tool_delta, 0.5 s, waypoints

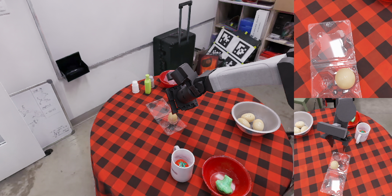R 112 565 606, -23 76 60, 94 1 35, 57. Camera 699, -3 63 78, 100 5 0

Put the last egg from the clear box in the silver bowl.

R493499599500500499499
